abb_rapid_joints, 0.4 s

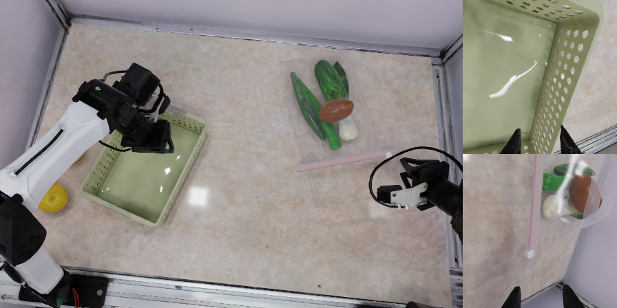R joints -7 72 44 -20 -23 -113, 342 -372 130, 65 32 -69, 63 29 72, 36. L joints -24 109 95 -68 18 -21, 335 194 129, -2 -34 -94, -7 -94 34, 34. Camera 71 20 920, 32 2 -95, 10 -100 1
T_ROB_R: MoveAbsJ [-6.6,71.9,43.7,-19.8,-23.2,-113.0], vmax, fine, tool0;
T_ROB_R: g_MoveTo 36.1;
T_ROB_L: MoveAbsJ [-23.9,109.5,95.0,-68.1,18.4,-20.9], vmax, fine, tool0;
T_ROB_L: g_MoveTo 33.8;

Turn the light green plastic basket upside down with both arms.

T_ROB_R: MoveAbsJ [-6.7,72.0,43.6,-19.1,-22.9,-113.4], vmax, fine, tool0;
T_ROB_R: g_MoveTo 36.0;
T_ROB_L: MoveAbsJ [-16.0,108.4,99.1,-77.4,12.9,-3.6], vmax, fine, tool0;
T_ROB_L: g_MoveTo 38.9;
